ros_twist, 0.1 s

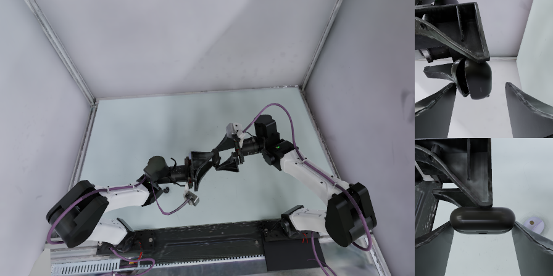R 214 -49 227, -3 98 -19, 100 3 -2, 68. L 209 -26 222, 3 -100 2, 1 -2 -100, 58. Camera -186 2 956, 56 -3 -83, -7 -100 -2

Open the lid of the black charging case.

right_twist: {linear: {x: 0.000, y: 0.000, z: 0.000}, angular: {x: 0.00, y: 0.00, z: 0.00}}
right_gripper: {position: 0.027}
left_twist: {linear: {x: 0.002, y: -0.022, z: 0.010}, angular: {x: 0.00, y: 0.00, z: 0.00}}
left_gripper: {position: 0.057}
